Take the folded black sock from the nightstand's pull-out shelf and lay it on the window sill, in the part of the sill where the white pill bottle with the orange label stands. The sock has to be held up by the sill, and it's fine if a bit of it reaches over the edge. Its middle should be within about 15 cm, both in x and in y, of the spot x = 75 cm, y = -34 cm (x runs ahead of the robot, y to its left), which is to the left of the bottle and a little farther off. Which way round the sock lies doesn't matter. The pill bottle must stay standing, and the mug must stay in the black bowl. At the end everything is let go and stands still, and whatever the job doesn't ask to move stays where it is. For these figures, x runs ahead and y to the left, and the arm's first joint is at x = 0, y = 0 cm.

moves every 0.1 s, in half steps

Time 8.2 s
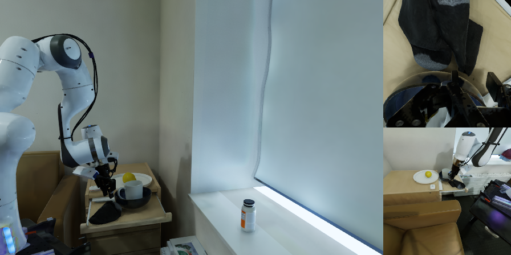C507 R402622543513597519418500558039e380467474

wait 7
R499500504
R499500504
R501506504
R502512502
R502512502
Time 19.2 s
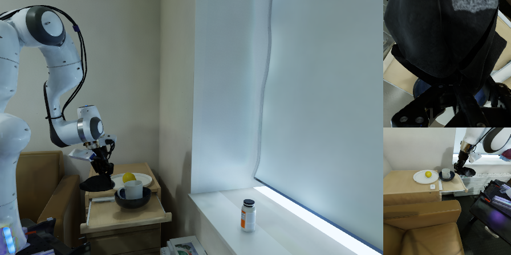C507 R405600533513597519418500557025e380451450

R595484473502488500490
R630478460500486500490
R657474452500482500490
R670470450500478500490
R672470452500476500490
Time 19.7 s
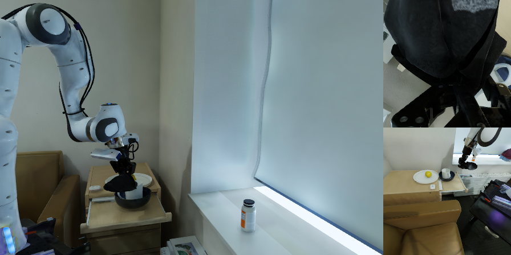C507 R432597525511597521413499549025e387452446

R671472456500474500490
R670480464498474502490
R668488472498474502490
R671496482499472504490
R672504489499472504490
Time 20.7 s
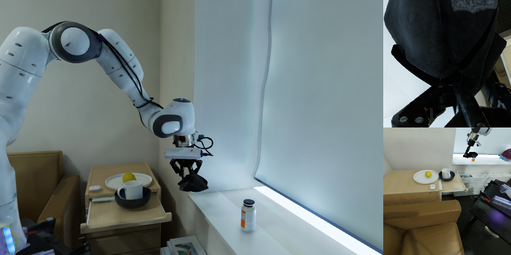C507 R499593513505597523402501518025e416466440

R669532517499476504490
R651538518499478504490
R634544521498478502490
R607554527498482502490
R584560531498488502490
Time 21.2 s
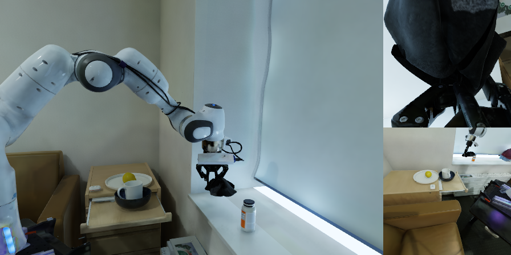C507 R522598514501597525400499507025e430483442

R561566536496492501490
R544570541496494499490
R530570543496496499490
R520570542494498499490
R514568539494498499490
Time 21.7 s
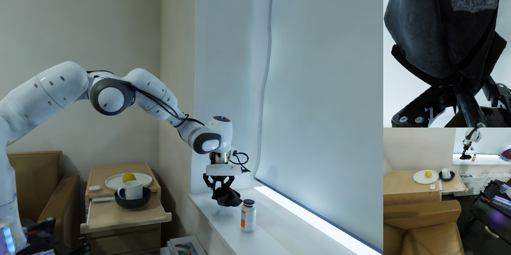C507 R529611521499597526400498504025e437499446

R512566536494498499490
R511554530494500499490
R511544522492500499490
R510526514492500497490
R507514507492500499490
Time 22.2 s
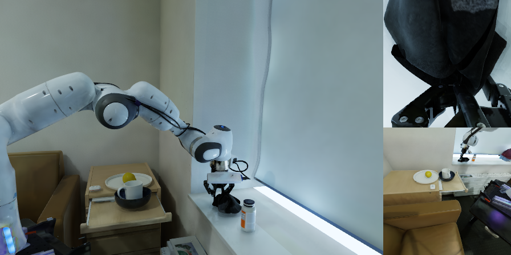C507 R530619526499596526400499503025e438508450

R504506503492500499490
R502506500492502499490
R500508498492502499490
R500508498492502499490
R498506500494502499490
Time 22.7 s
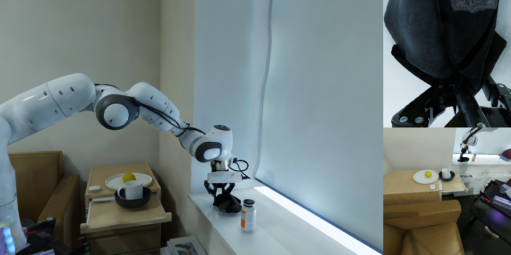C507 R530619526500597525400499503025e438509451

R498506500
R498504500
hold
hold
hold
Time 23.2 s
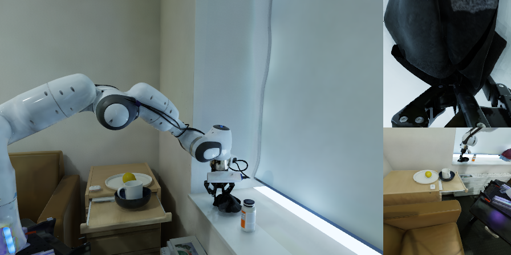C507 R530620526501597523400500503025e438510452

R496502497500500502517
R494504499500500502517
R492504499500500502517
R492504499500500500511
R496482499
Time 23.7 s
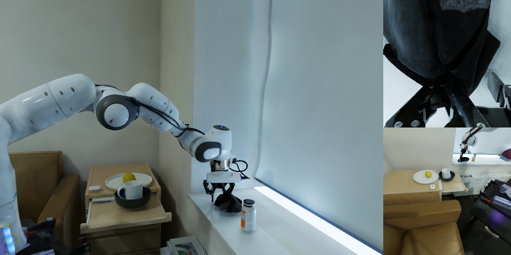C507 R530620526500597523400499504042e437509452

R500460500
R497418495
R491382493
R489356480
R483348467
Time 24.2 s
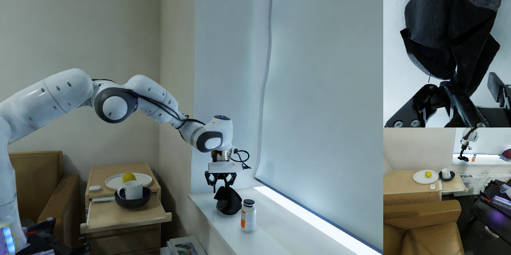C507 R532607526502597523400501504042e436504451

R478374462
R474404461
R470442475503498505500
R468470487503498505500
R468484495505498505500
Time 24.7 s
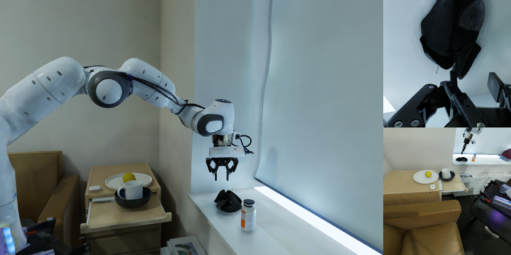C507 R533594521502598521400501504042e434494448

R472488500505498505500
R476486500506498503500
R478482501506498503500
R480484499
R484492498
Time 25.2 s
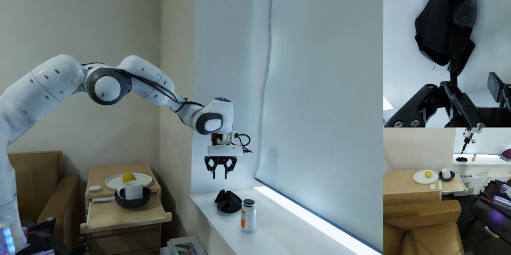C507 R531592521500597523400499504042e433492447

R486502496
R492510499
R498510500
R502508502
R506504503
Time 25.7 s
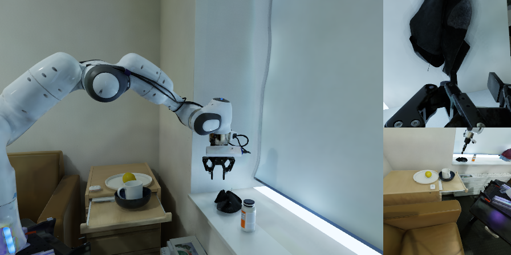C507 R529593521500597523400499503042e433490446

R506500503
R506500503
R506500503
R506500503
R506500503
R506500503
R506500503
R506500503
R504502503
R502502502
R502504502
R502504502
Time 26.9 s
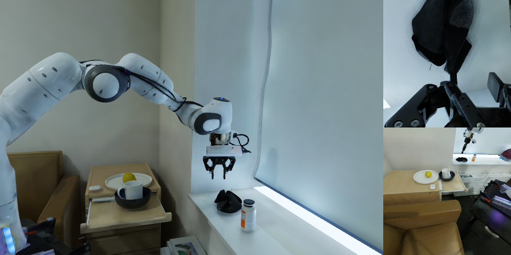C507 R529592521500597523400500503042e433490446

hold
hold
hold
hold
hold
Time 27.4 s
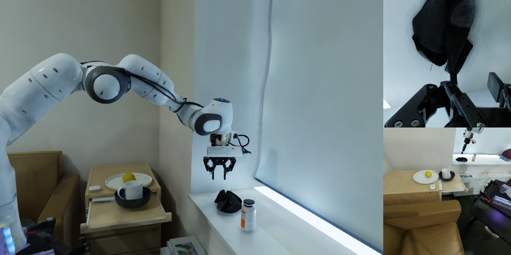C507 R530593521500597523400499503042e433491446

hold
R496500497
R499500496
hold
hold
hold
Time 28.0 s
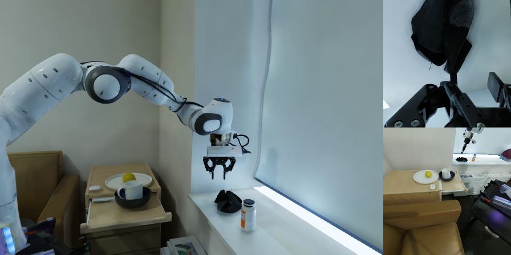C507 R529593521500597523400499503042e433491446

hold
hold
hold
hold
hold
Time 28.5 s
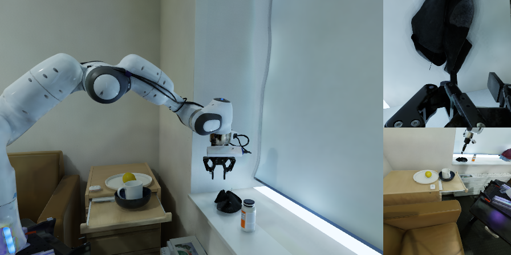C507 R529593521500597523400499503042e433491446

hold
hold
hold
hold
hold
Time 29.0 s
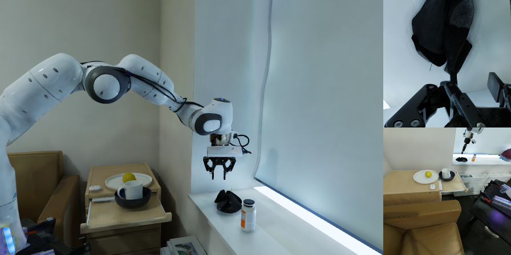C507 R529593521500597523400499503042e433491446

done
